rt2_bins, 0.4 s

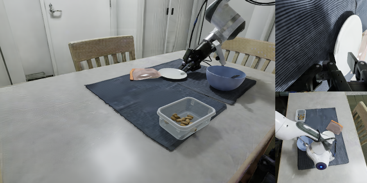R 649 -186 26, 20 74 -64, 17 62 77, 30. Camera 186 514 314, 67 -59 -46, -64 -77 5

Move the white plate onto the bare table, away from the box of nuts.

0 127 128 127 128 129 128 255
